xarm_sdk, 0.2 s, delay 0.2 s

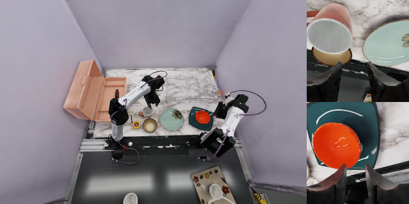R 174 -405 146, 42 2 -91, -38 -90 -20, 28. L 246 43 164, 6 1 -100, 37 -93 1, 41. Camera -167 41 950, 49 0 -87, -1 -100 0
right.set_servo_cartesian([174.1, -405.5, 145.7, -167.8, -21.9, -27.4])
right.set_gripper_position(263)
left.set_servo_cartesian([245.7, 43.2, 164.4, 179.3, -3.2, 21.5])
left.set_gripper_position(387)

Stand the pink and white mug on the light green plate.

right.set_servo_cartesian([174.3, -405.5, 145.9, -167.9, -21.9, -27.4])
right.set_gripper_position(268)
left.set_servo_cartesian([241.2, 45.5, 148.7, 181.8, 0.3, 21.9])
left.set_gripper_position(395)
